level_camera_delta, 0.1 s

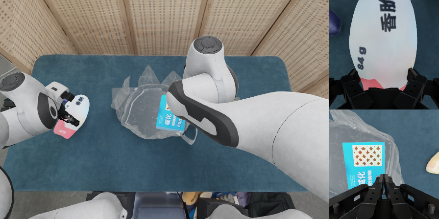R 108 682 304, 0 100 -1, 98 0 -18, 2. L -407 766 249, 0 100 -1, 89 0 -46, 77. Camera 861, 1 93 36, 100 -1 0

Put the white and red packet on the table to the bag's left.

R511549500501500501499 L493552501500500500501
